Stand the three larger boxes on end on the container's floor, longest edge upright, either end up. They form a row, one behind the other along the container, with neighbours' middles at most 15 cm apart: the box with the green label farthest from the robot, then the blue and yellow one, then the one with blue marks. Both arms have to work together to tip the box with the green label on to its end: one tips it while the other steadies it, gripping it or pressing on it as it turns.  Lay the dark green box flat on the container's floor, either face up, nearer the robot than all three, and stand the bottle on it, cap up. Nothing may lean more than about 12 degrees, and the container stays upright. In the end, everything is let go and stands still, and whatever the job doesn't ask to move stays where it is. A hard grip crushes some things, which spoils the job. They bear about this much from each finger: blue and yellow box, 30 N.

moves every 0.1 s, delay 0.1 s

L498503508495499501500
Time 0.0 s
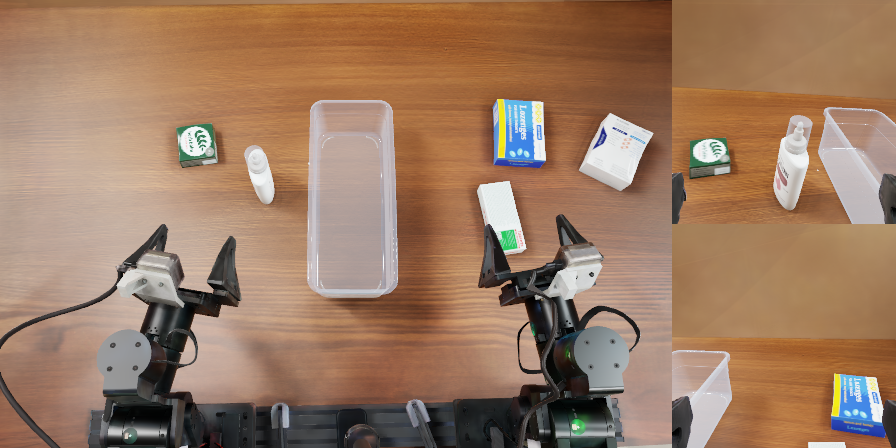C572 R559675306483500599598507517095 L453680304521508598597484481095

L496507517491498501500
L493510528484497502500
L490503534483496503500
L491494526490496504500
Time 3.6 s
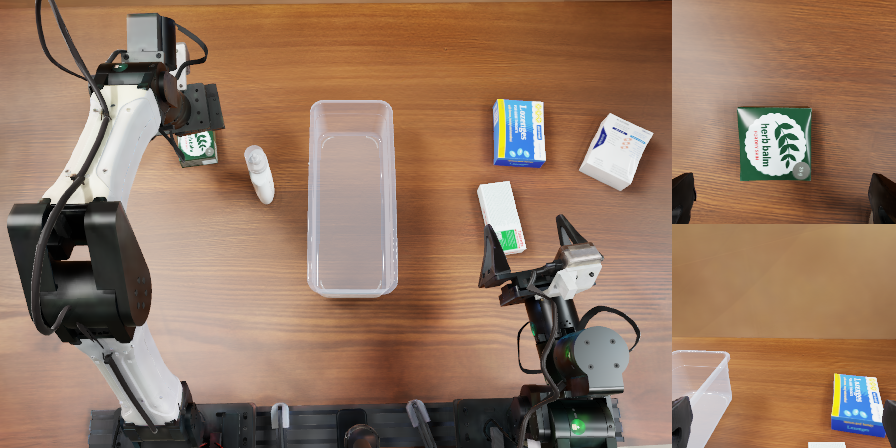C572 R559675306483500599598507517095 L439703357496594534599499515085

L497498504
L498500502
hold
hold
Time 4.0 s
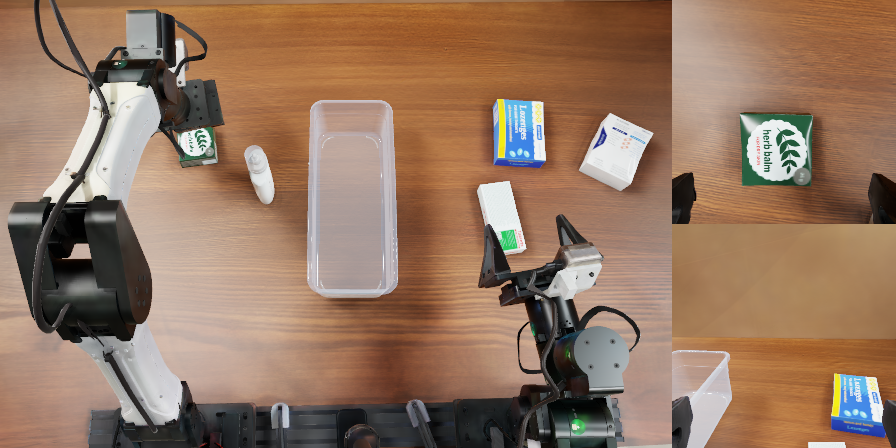C572 R559675306483500599598507517095 L439703358495594535599499516085

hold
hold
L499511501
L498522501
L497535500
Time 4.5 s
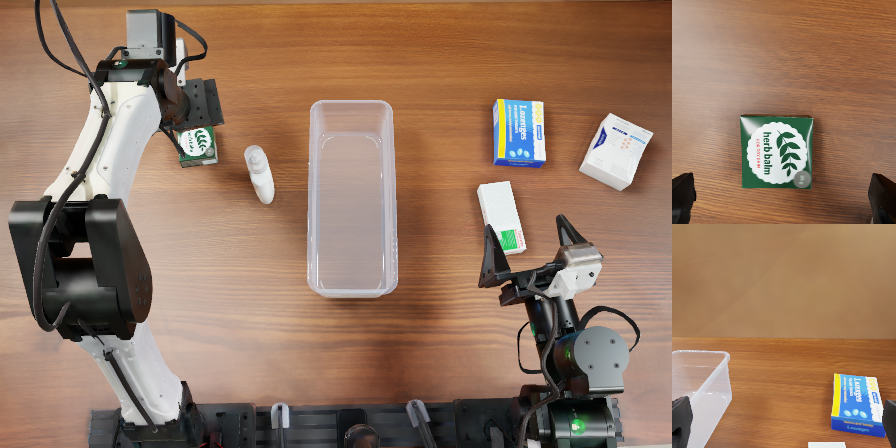C572 R559675306483500599598507517095 L438703359495593536599499516085

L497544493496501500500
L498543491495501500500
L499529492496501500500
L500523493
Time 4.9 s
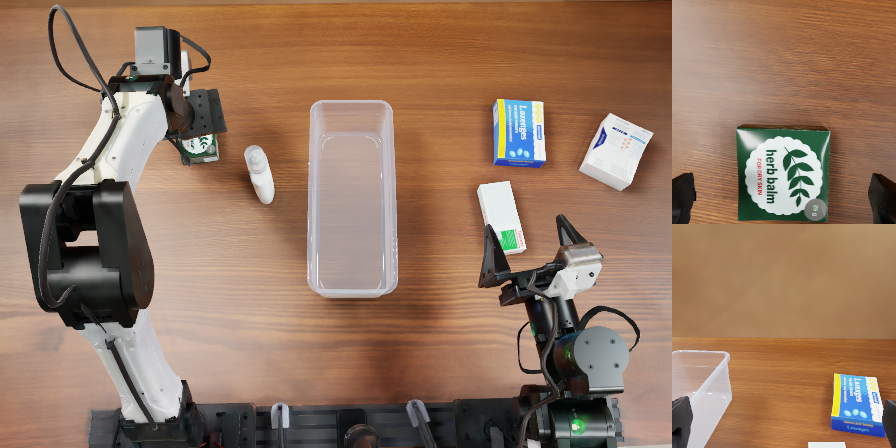C572 R559675306483500599598507517095 L438713360494593536599499517085

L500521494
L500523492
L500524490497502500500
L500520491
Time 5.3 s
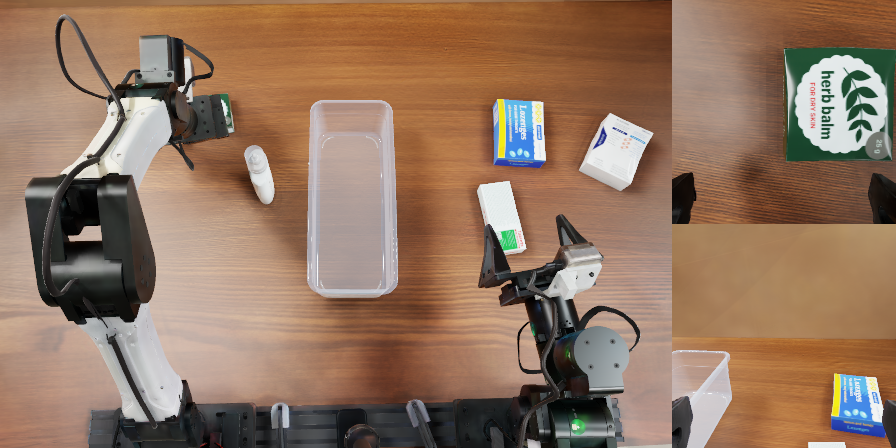C572 R559675306483500599598507517095 L437718360494593536599499517085

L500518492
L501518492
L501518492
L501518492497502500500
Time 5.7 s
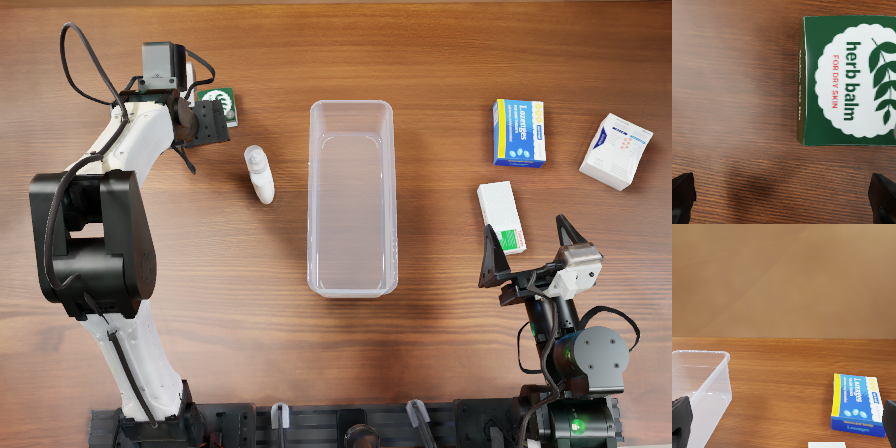C572 R559675306483500599598507517095 L437721360494593536599499517085

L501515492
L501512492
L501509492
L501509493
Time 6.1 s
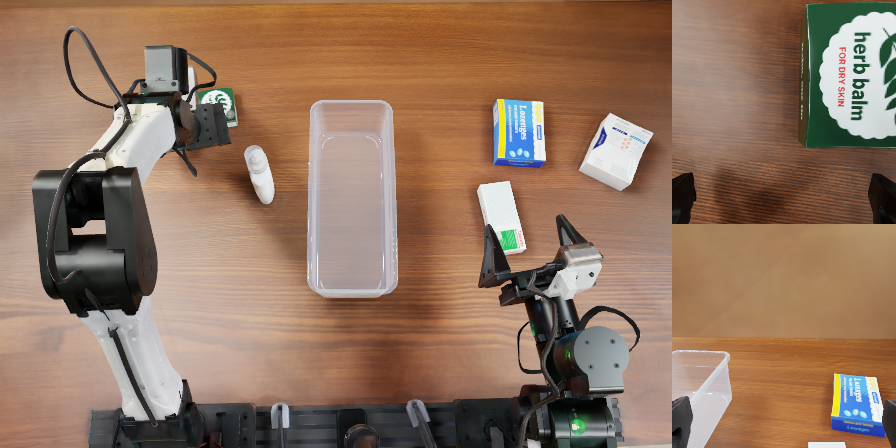C572 R559675306483500599598507517095 L437723360494593536599499517085

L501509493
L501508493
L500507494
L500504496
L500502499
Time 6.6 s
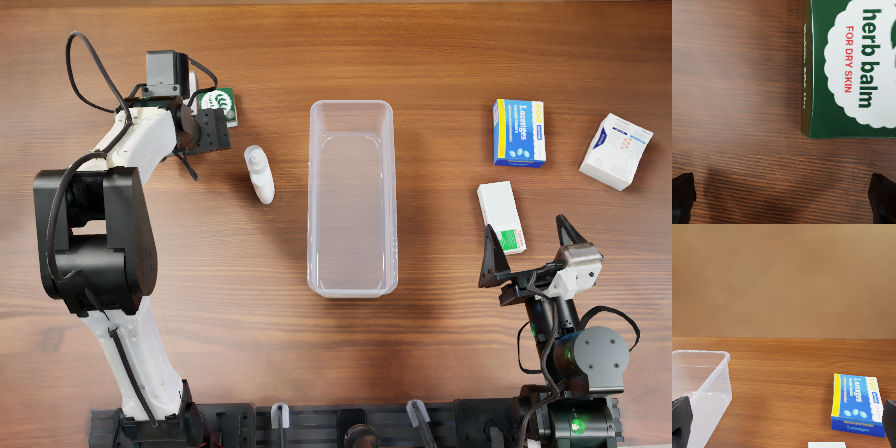C572 R559675306483500599598507517095 L437725358494594534599500516085

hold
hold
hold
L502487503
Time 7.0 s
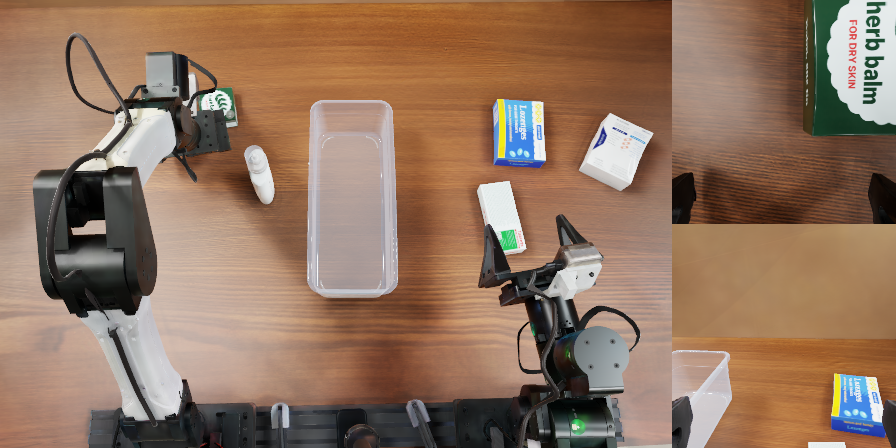C572 R559675306483500599598507517095 L437725358494594534599500515085

L503475506
L509463522
L516452542505499500500
L519466551506499500500
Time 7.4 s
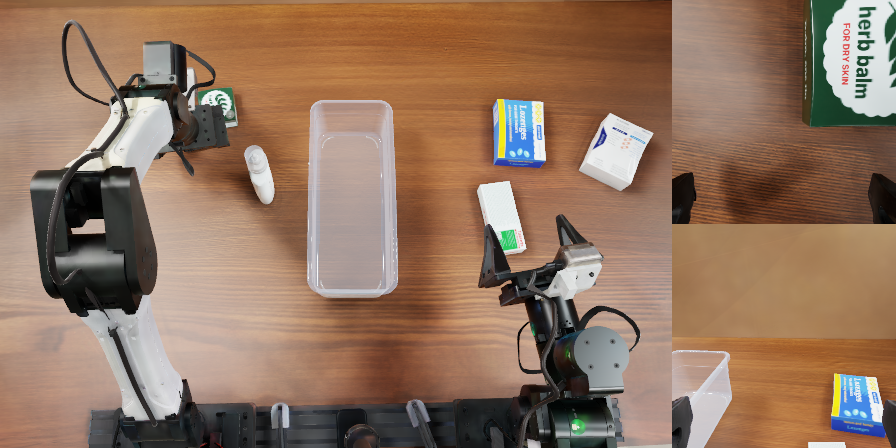C572 R559675306483500599598507517095 L437722357494595530599501515085

L525486545504499500500
L523500535
L516501522
L510502514502497500500
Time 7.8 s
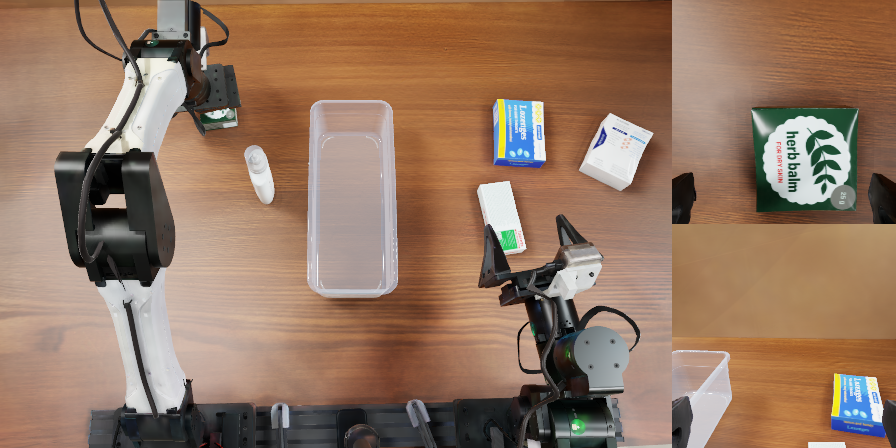C572 R559675306483500599598507517095 L442717373495594533599500514085

L507503509502497500500
L507507508
L507508507
L508506506
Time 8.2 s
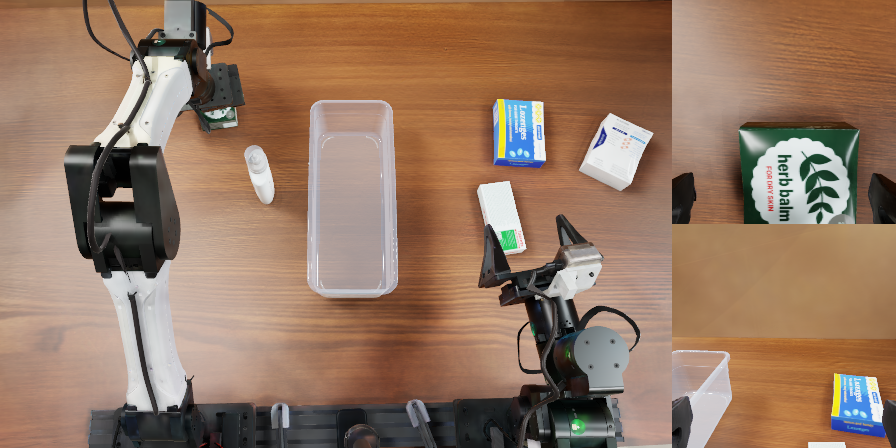C572 R559675306483500599598507517095 L443720375495594533599500516085

L507505504
L507507502
L507509500
L507511498
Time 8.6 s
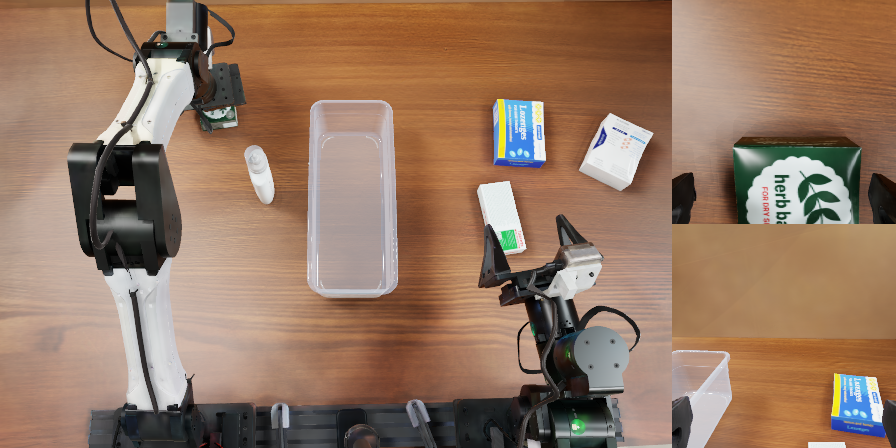C572 R559675306483500599598507517095 L443722377495594535599499516085

L507510498
L507507498
L507504498
L507503499
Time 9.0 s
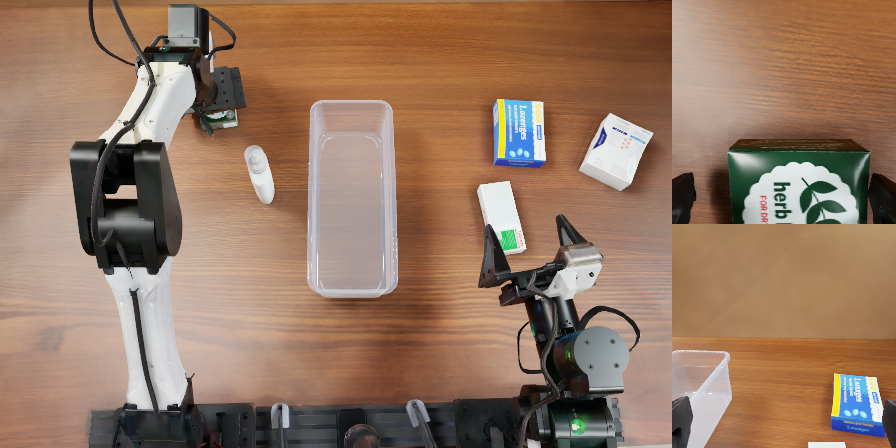C572 R559675306483500599598507517095 L443724377495594535599499516085

L507502499
L506502499
L504501499
hold
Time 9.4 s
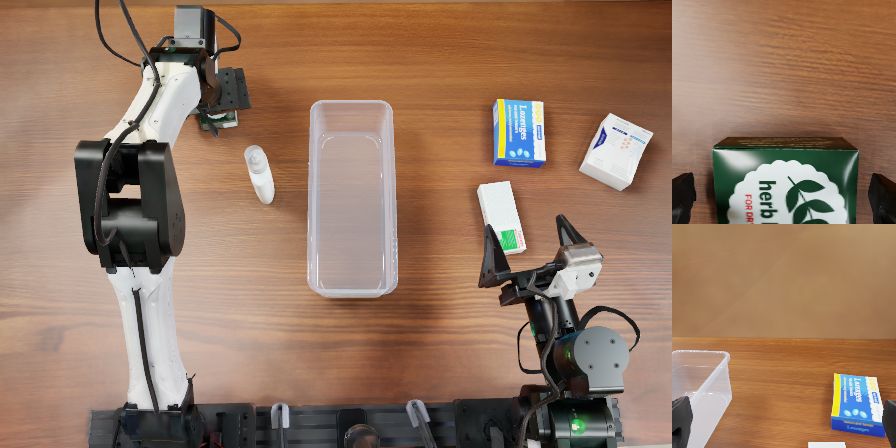C572 R559675306483500599598507517095 L445724377495594535599500516085

hold
hold
hold
L500500500500501500495
L500500500500501500495
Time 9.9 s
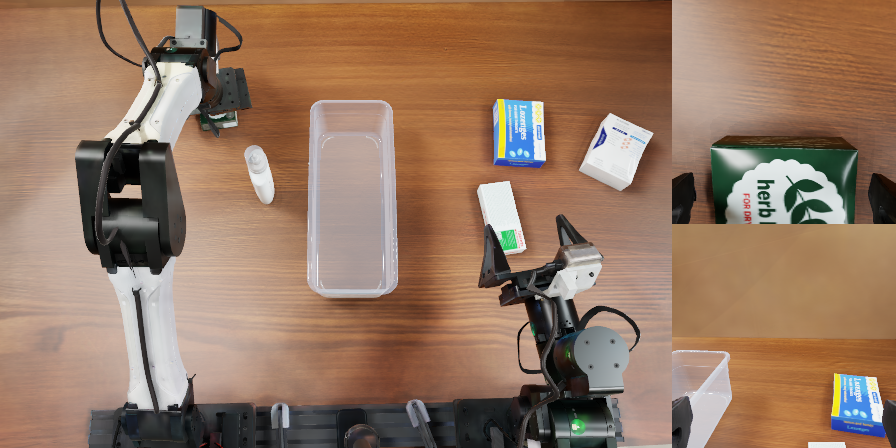C572 R559675306483500599598507517095 L445724377494594534599500517083

L500500500500501500493
L500500500500501500493
L500499500500501500493
L500500500500501500493
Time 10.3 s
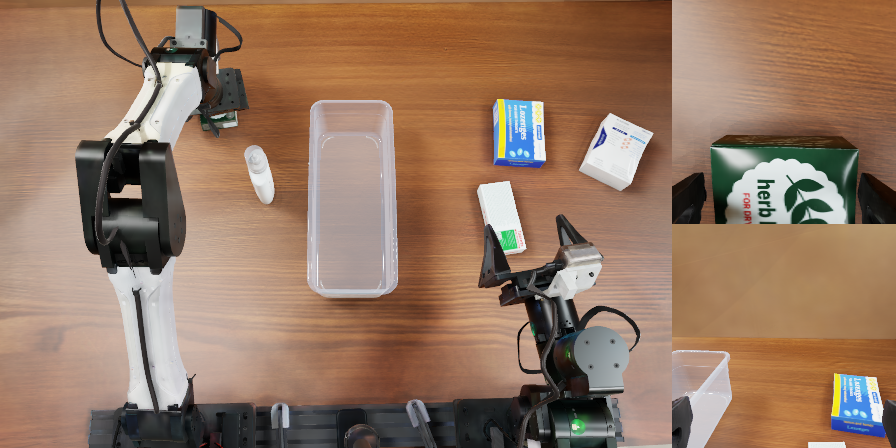C572 R559675306483500599598507517095 L445724376494594534599500517073

L500500500500500500493
L500499500500500500493
L500500500500500500493
L500499500500500500493
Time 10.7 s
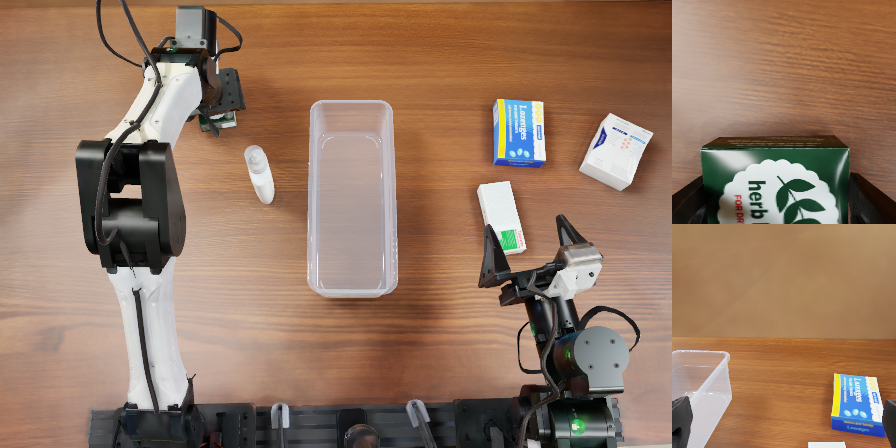C572 R559675306483500599598507517095 L445725376494594534599500517063

L500500500500500500493
L500500500500500500493
L500500500500500500493
L500499500500500500493
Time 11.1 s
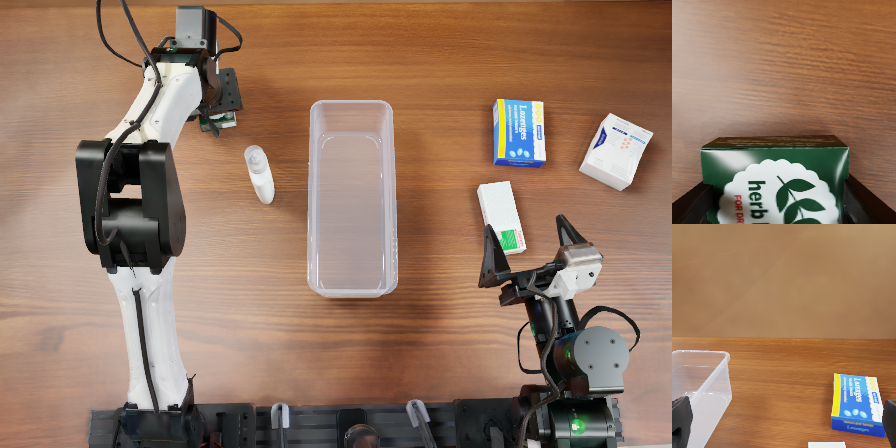C572 R559675306483500599598507517095 L445725376494594534599500517056

L500500500500500500495
L500499500500500500495
L500499500500500500506
hold
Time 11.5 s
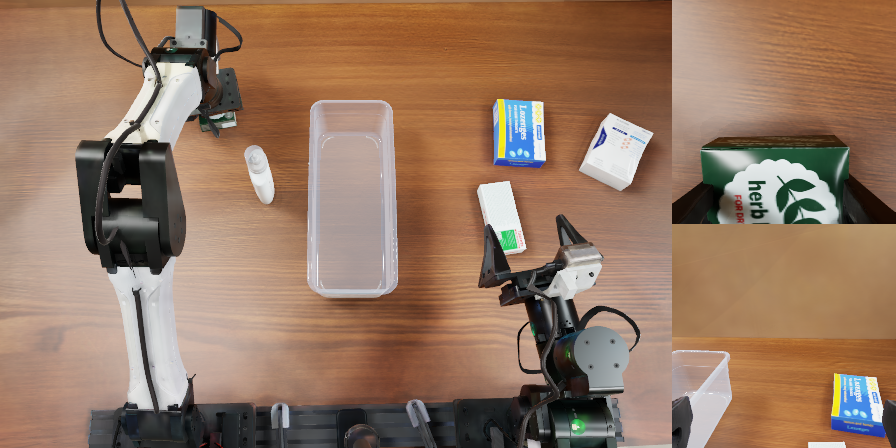C572 R559675306483500599598507517095 L445725376494594534599500517055

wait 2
R501503501497500499500 L501486500
R501505503493500499500 L501472500500501500500
R502507504490500498500 L506459497501506500500
R503502504490500497500 L511447498505512500500
R503494503493499497500 L514437499508515499500
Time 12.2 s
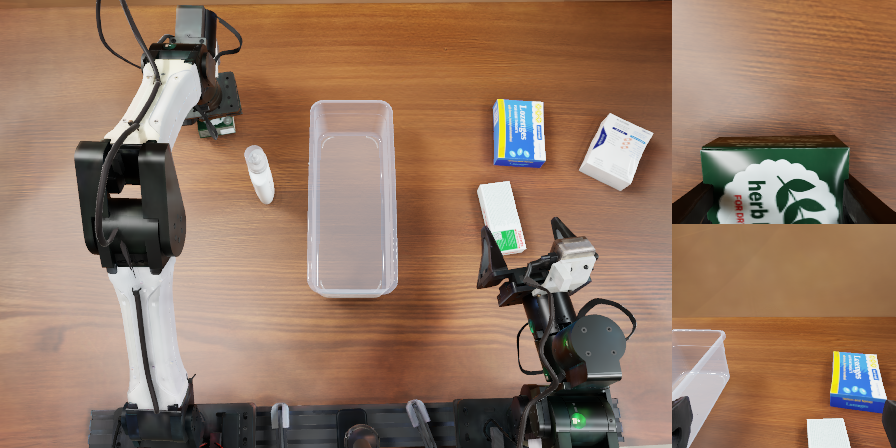C572 R560680307483511598598508516095 L445724372494596527599502515055

R502494504493499497500 L517428498509517498500
R501495504492498497500 L519428494508519498500
R501495504493499497500 L519436493507519498500
R501494505493499497500 L520437494507520498500
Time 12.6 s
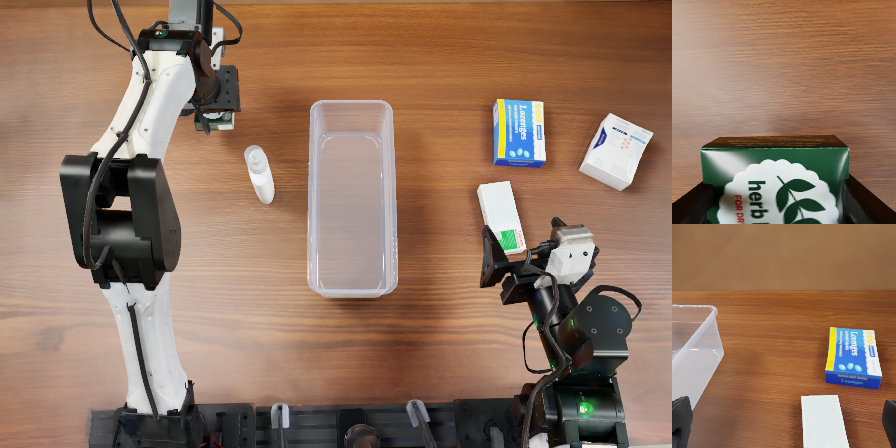C572 R561683307484524596599507515095 L448711368499596528600502500055

R502495505492499497500 L521434494508520497500
R502495506493499497500 L520433496510519497500
R503494506493499497495 L521431494511520497500
R503495506492499497495 L522431491510521497500
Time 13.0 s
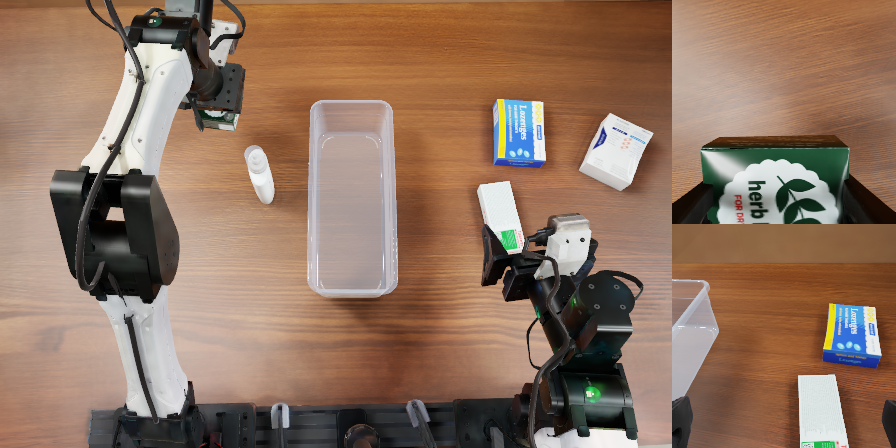C572 R561686308484537592599507515094 L453700364505596526598500482055

R503494507493499497500 L521436491509520497500
R502494507493499497500 L525440488509520496500
R503496508491499497500 L528445482509522496500
R503494507493499497500 L525450483509519496500
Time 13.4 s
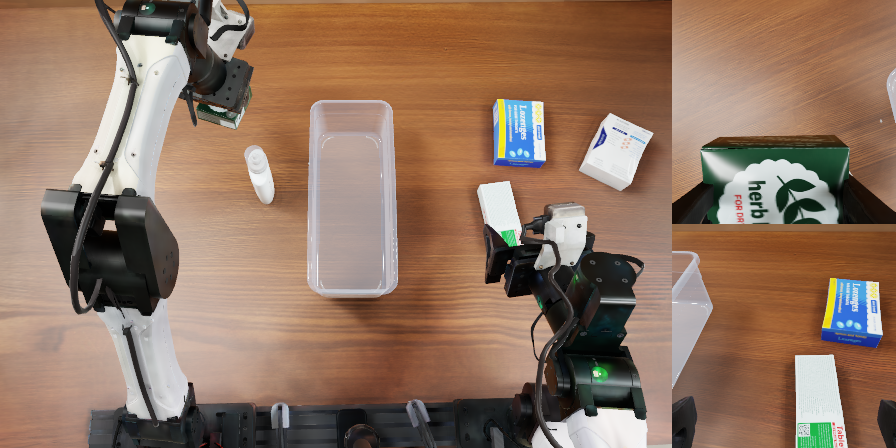C572 R562689309484549586599506515090 L458689359511596525593499464055

R504494508494500496500 L528455479509519496500
R504495508493500496500 L529463473507520496500
R505495509493500496500 L528470471505518497500
R505495509493500496500 L529476468504519497500
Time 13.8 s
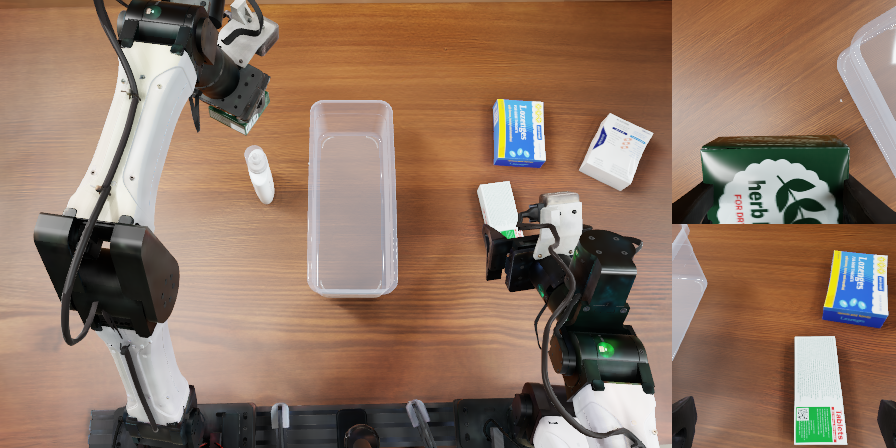C572 R562692310484560578599506515090 L466681353517595526585499447055

R505495509493500496500 L530480466504519497500
R505495509494500496500 L530481466504518496500
R505496510494500496500 L531480467505519496500
R505496510493500496500 L532480467505519496500
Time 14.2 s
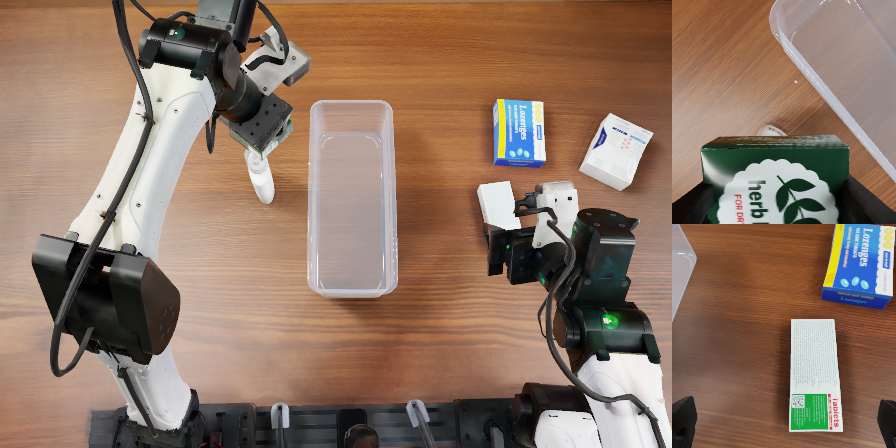C572 R563694311485569570599506515090 L475680342522596520573498432055

R505496510493500496500 L531481469505518495500
R505496510493500496495 L531481468505518495500
R505496510493500496495 L531482468505518495500
R504495511494500496500 L530482469505518495500
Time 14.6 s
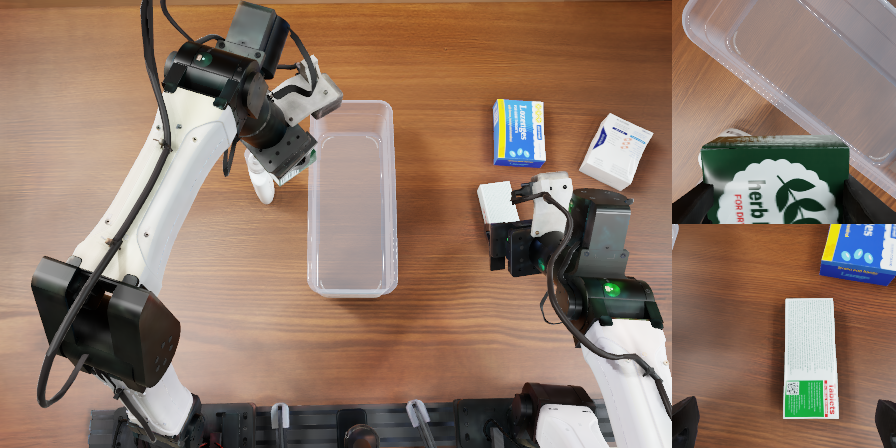C572 R564698312487579560599506514087 L484680332525596515559497420055

R504497511493500496500 L531483468505518495500
R504498511492500496500 L531485467504519495500
R504498511493499496500 L529486469504517495500
R504498512492499495500 L528491470504518494500
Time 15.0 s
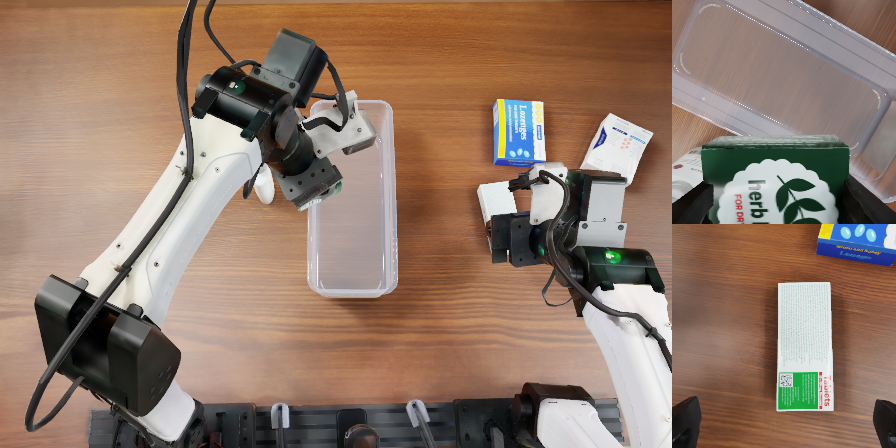C572 R565700313489586550599505513086 L493680321528595510543497410055

R503499511491499495500 L528497469504519494500
R503498512493499496500 L523497473503517494500
R503498511494499496500 L520502477503516495500
R503498511495499496500 L517505482503515494500
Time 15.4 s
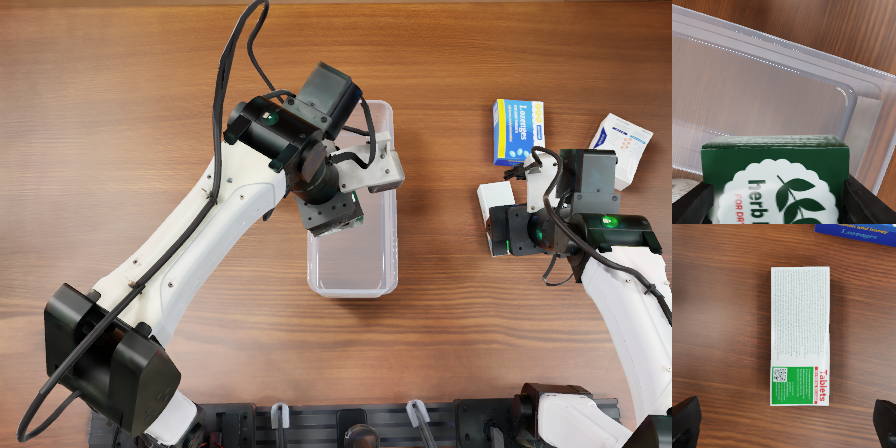C572 R566702314491592538599504514086 L501683313530595505526497404055

R503498510495499496500 L515506483503515494500
R503497510496499497500 L513504485502513494500
R502496509498499497500 L511497489503509494500
R501495509499499498500 L510495491502508495500
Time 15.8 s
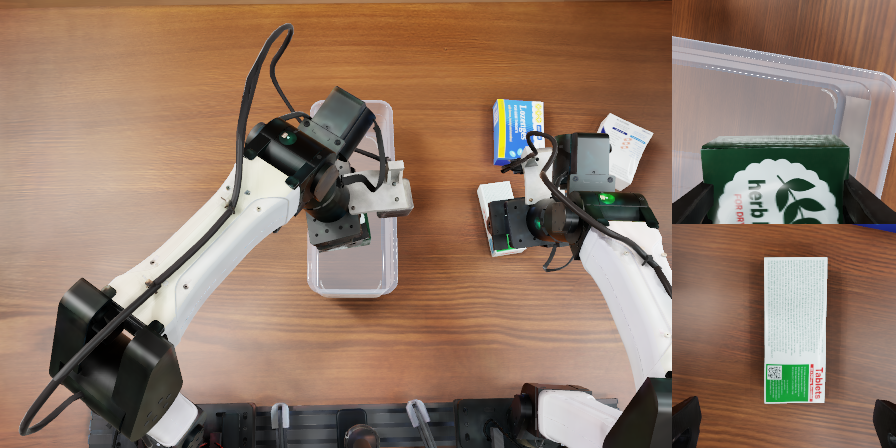C572 R567704315493595531599503514086 L504689309531595501515496401055

R501496508499499498500 L509495492502507495500
R501496508499499498500 L509496493502507494500
R501496508499499498500 L508497493502506495500
R501495508499499498500 L508497493501506495500
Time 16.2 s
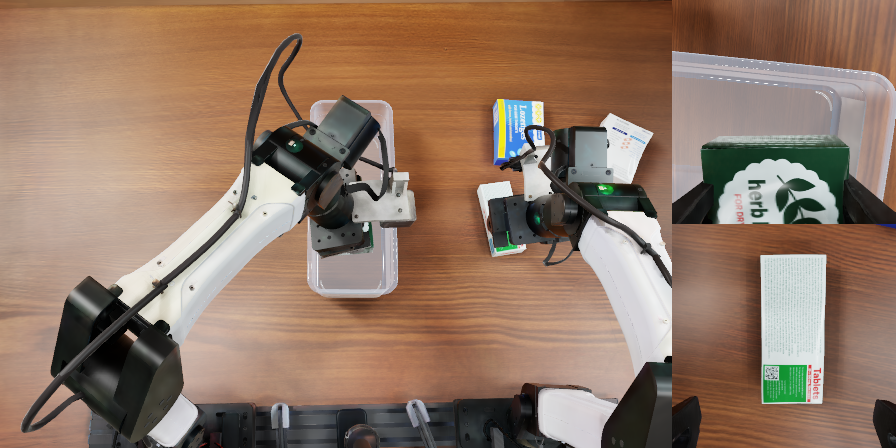C572 R567704316494596527599502514086 L505692307532595500508497400055

R501495508 L508496493501506495500
R500496508499499498500 L509497494501506495500
R500496507 L508496494501505495500
R500495508 L507495495501503495500
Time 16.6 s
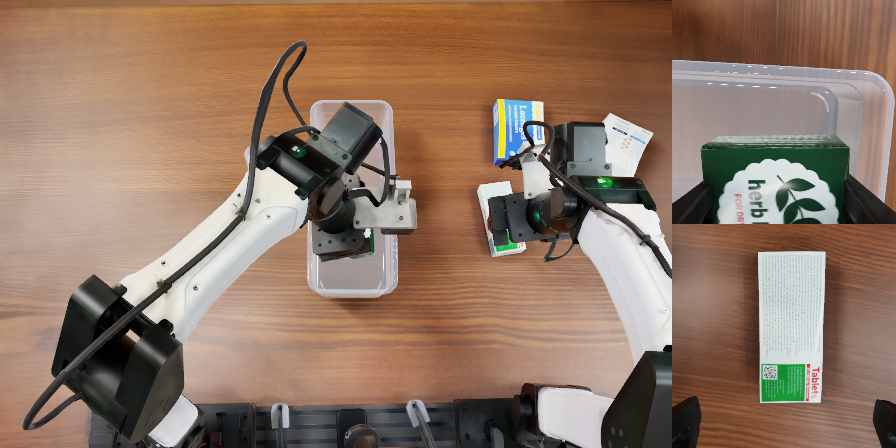C572 R567705316494597525599502514086 L506694306532595499504497400055

R500494507 L506494496501502495500
R500494507 L506492497501502495500
R500494507 L506491497501502495500
R500496505 L506490497501502495500
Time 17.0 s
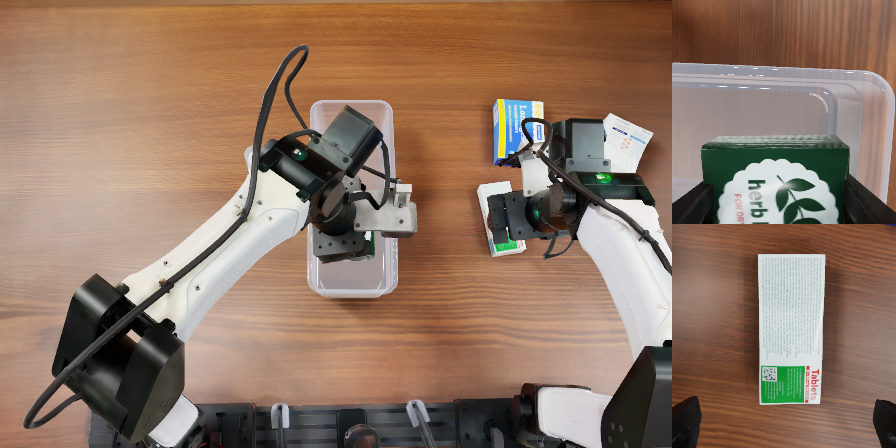C572 R567704316495597524599502514086 L506695306532595498503497400055

R500498503 L505491498501501496500
L503491498501501497500
L502493499
L501496500
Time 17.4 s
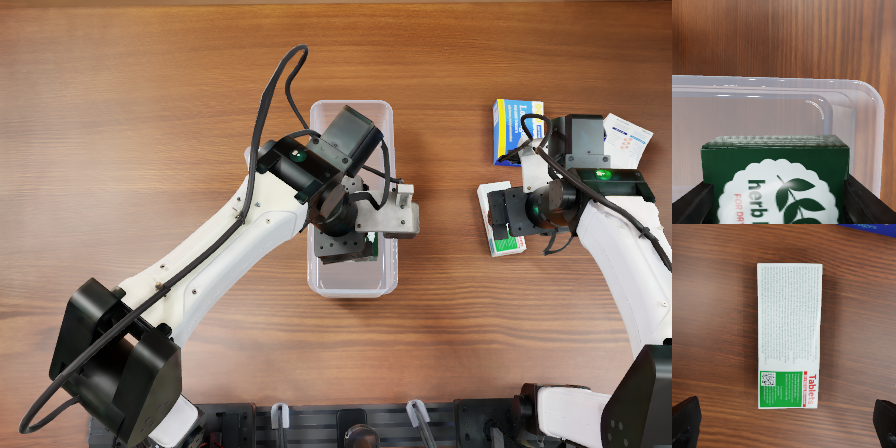C572 R567704318496597525599501514086 L507693305535594498501498400055

hold
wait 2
R500510500 L500513501
R501521501 L501527502
R501531500 L499541499
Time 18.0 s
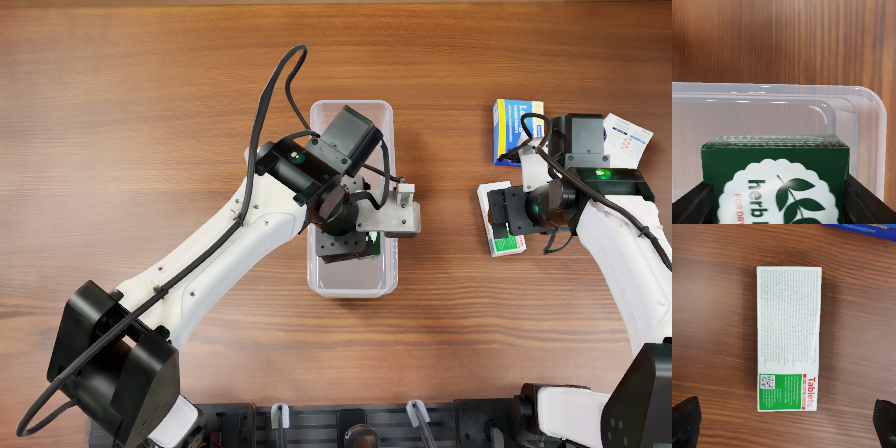C572 R567704319496596527599500515086 L508694306537593500501500400055

R501539492496500500500 L498548497497500502500
R501538490496500500500 L498551496496501503500
R501528490496500500500 L497542495495501504500
R501525489497501500500 L496538495495500504500
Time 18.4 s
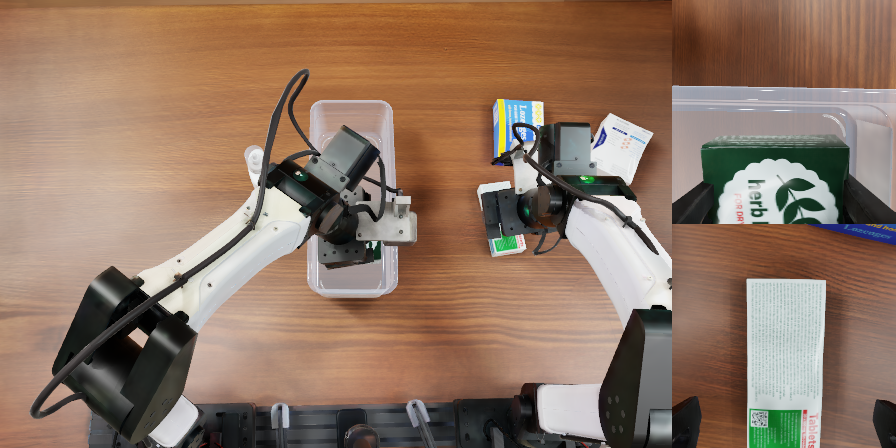C572 R567713321496596528599500515086 L509705306539592502500502400055

R501523490 L498534498497500503500
R501524488497501500500 L498535497496500503500
R501522488496501500500 L496535495495500504500
R501519489497501500500 L496530496496500504500
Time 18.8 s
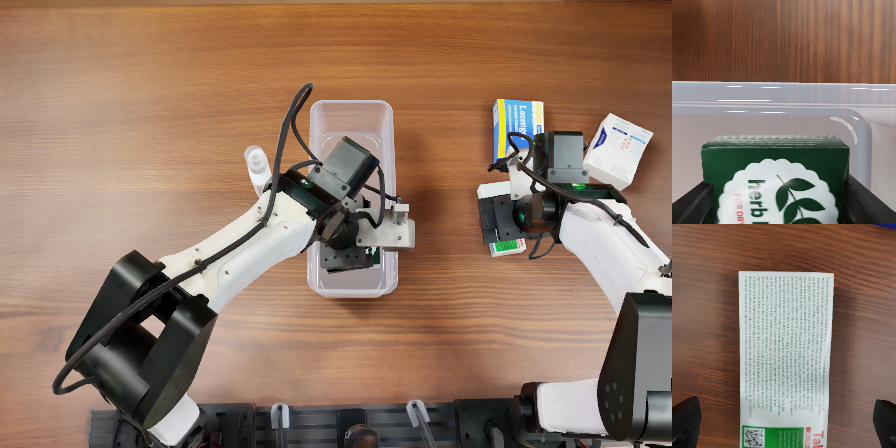C572 R567718321496596528599500515086 L509712307539592502500502400055

R501516490497500501500 L497526496496500503500
R501515489497500501500 L497524496496500503500
R500515490 L496524496496500503500
R500515489 L496524495496500503500
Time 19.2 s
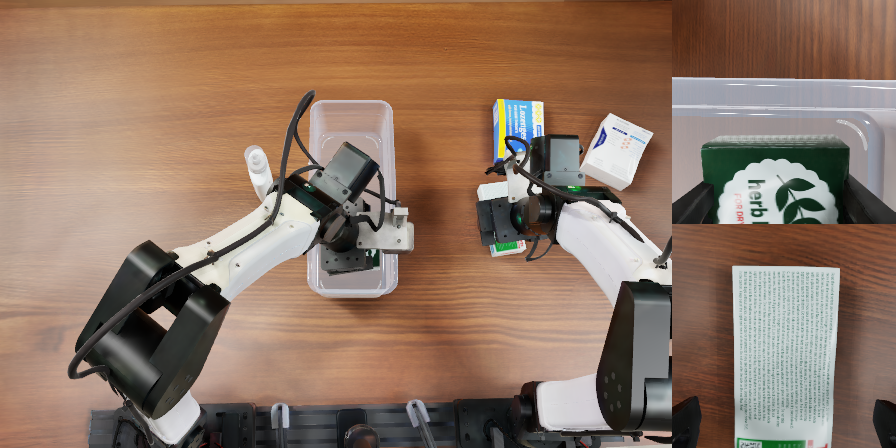C572 R567720321496596528599500515086 L510717307539592501500501400055

R501515489497501501500 L496524495496500503500
R501514489497501501500 L496522495496500503500
R501511490 L496519495496500503500
R501510489 L496517495496500503500
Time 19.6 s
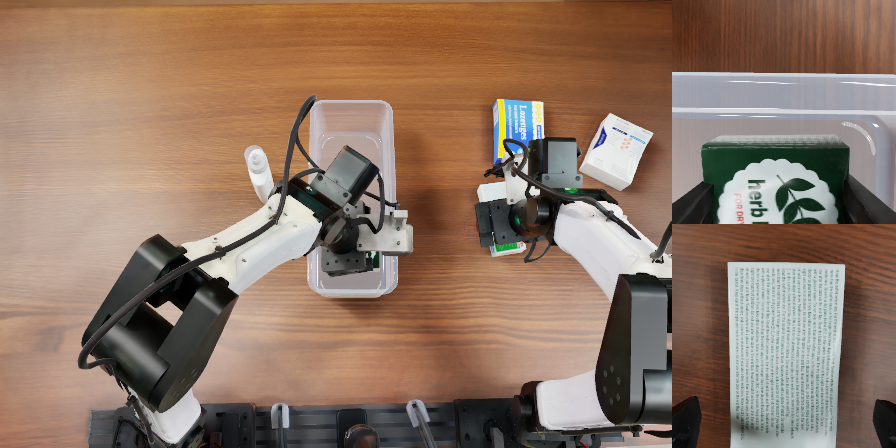C572 R567722321496596527599500515086 L510719307538592501500501400055

R500509489 L496515495496500503500
R500509489 L496515495496500503500
R501509490 L496515495496500503500
R501506492 L496515495496500503500
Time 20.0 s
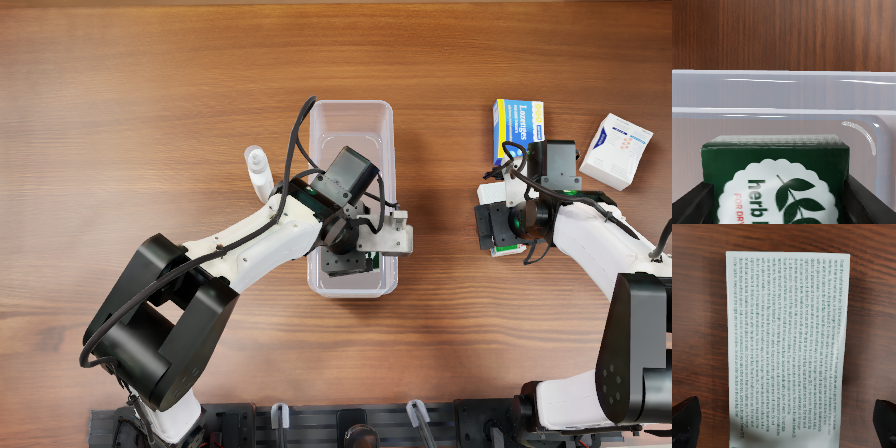C572 R567723320496596527599500515086 L510720307538592501500501400055

R500503496 L497512496497500502500
R501502498 L498506498
L499502500
hold
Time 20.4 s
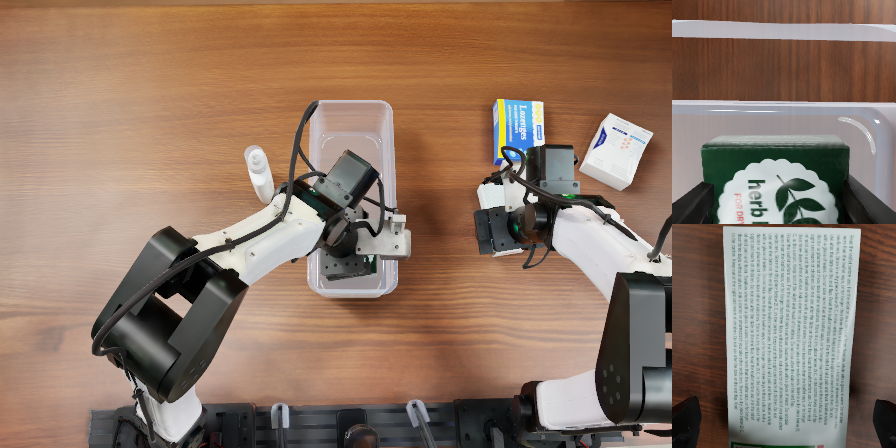C572 R567724318496597525599500515086 L509723306536593498500498400055

hold
hold
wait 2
R499500500500500500495 L500500501500499500518
R499500500500500500495 L500500501500499500518
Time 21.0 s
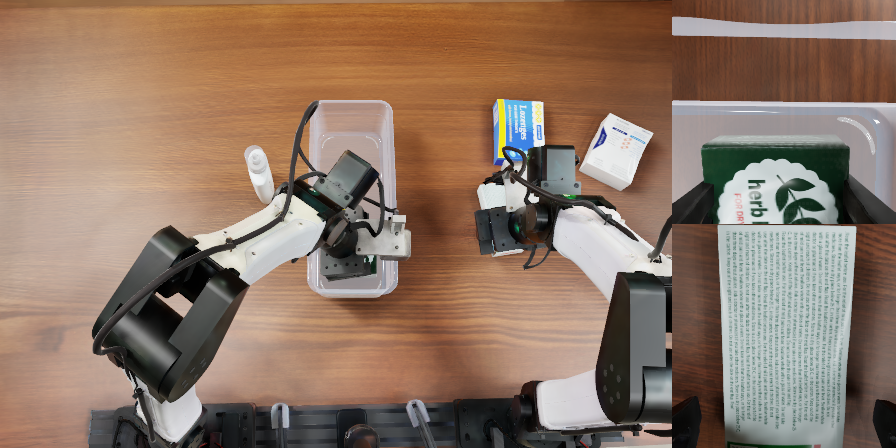C572 R568725318496597525599500515086 L509723305536593498500498400055

R499500500500500500493 L499500500500499500510
R499500500500500500493
R499500500500500500493
R499500500500500500493
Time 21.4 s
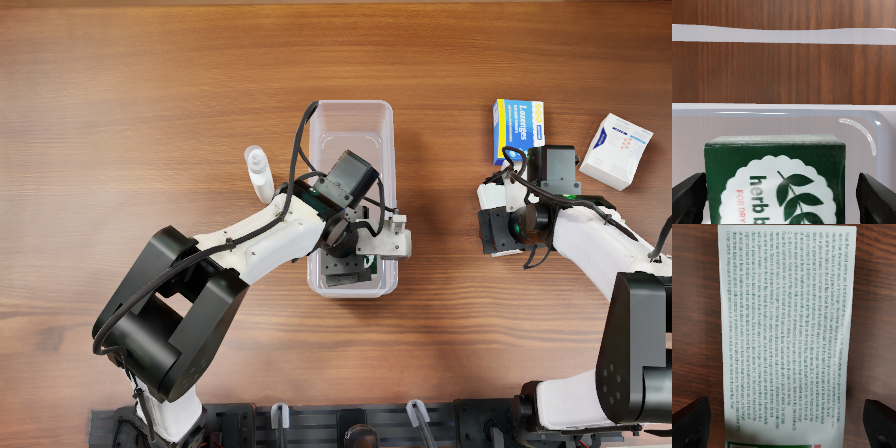C572 R568725318496597525599500515075 L509723306536593498500498400073

R499500500500500500493
R500500500500500500493
R500500500500500500493
R500500500500500500493
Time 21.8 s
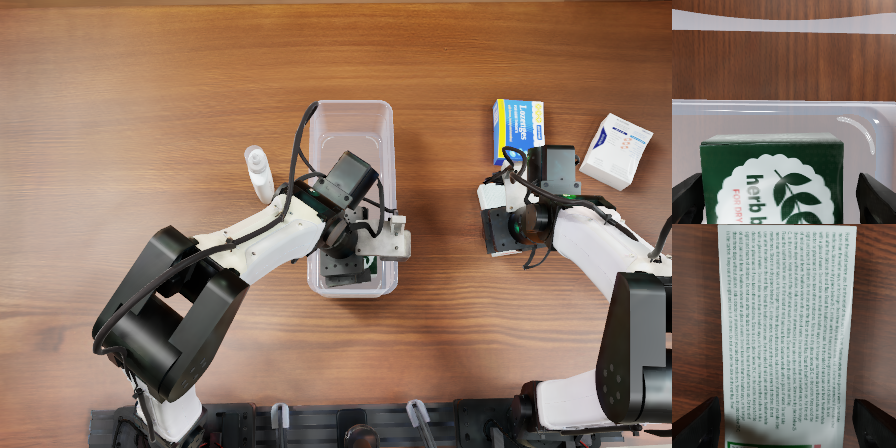C572 R568725318496597525599500515066 L509723305536593498500498400073

R500500500500500500493
R500500500500500500493
R500500500500500500493
R500500500500500500493
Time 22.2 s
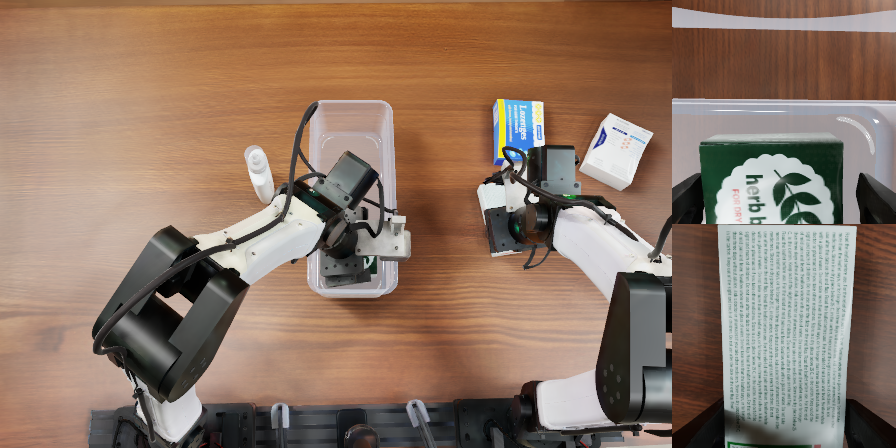C572 R568725318496597525599500515054 L509724305536593498500498400073

R500500500500500500493
R500500500500500500493
R500500500500500500493
R500500500500500500495
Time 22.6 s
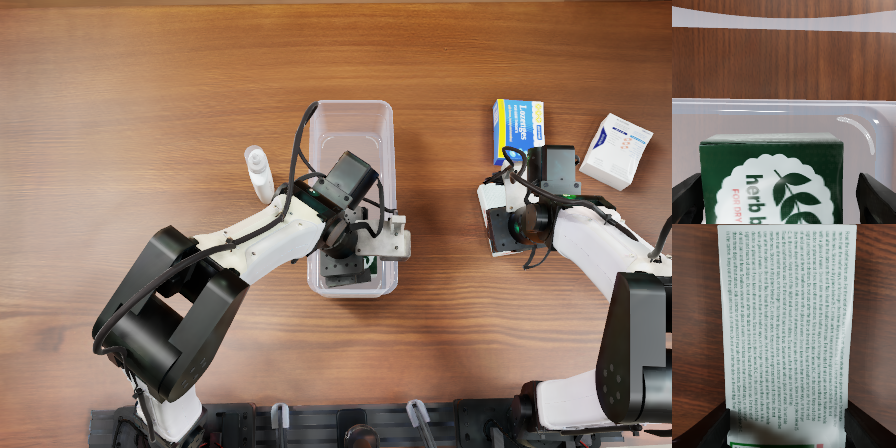C572 R568725318496597525599500515049 L509724305536593498500497400073

R500500500500500500495
R500500500500500500506
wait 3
R500493500 L502493503
R500486500 L504487505
R499479501500499500500 L505472505
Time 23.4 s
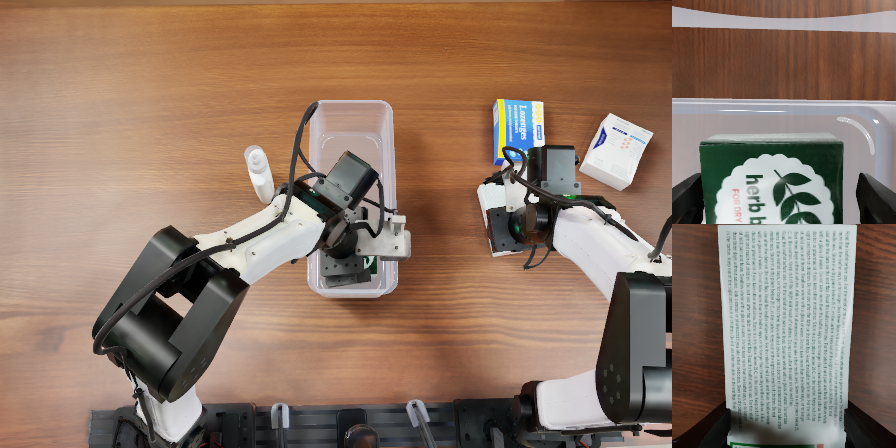C572 R568725318496597525599500515049 L509723305536593497500497400073

R497472506502498500500 L506458508
R496467512505497500500 L507447510504500498500
R497470516507497500500 L508456510505500497500
R493470515507494500500 L507457509502499496500
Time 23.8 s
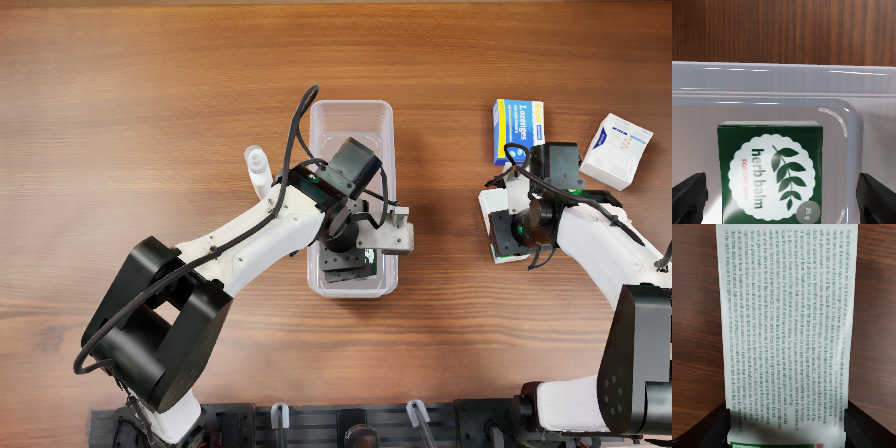C572 R567721315496598520599501515049 L509714305535594496500495400073

R489471512506491500500 L505457506497497496500
R488472513506490500500 L506459507497497494500
R487470514507489500500 L509463509494493489500
R486469513506488500500 L507470508488490487500
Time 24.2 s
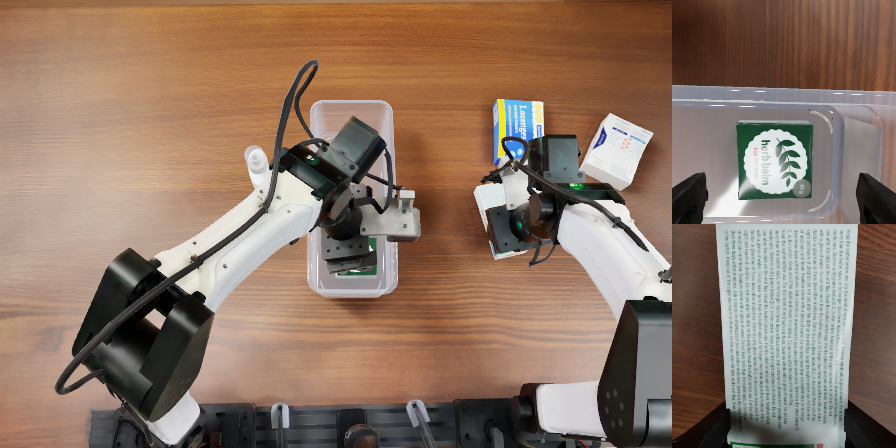C572 R565717315494598520598501521049 L510704306536593494502492400073

R484466513506486500500 L507475506484487485500
R483464514507485501500 L510478506482487484500
R482464513507485501500 L510483504480487484500
R482465512507485501500 L510486504478487484500
